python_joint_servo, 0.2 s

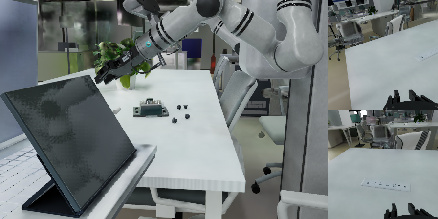R joints 7 111 -64 -111 -133 -73 159, 451 -296 198, 79 22 -57, 24 -97 -5, 31. L joints -4 -117 72 115 138 69 -147, 446 243 189, 80 -27 -54, -41 -90 -15, 26. Camera 207 1005 283, 11 -97 -22, -99 -11 0
right.servo_j([0.114, 1.930, -1.123, -1.938, -2.326, -1.279, 2.783])
right.gripper.move(0.031)
left.servo_j([-0.065, -2.041, 1.253, 2.003, 2.401, 1.198, -2.567])
left.gripper.move(0.026)

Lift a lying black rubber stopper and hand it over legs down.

right.servo_j([0.133, 1.882, -1.171, -2.006, -2.372, -1.399, 2.928])
right.gripper.move(0.030)
left.servo_j([-0.078, -1.992, 1.355, 2.089, 2.477, 1.297, -2.656])
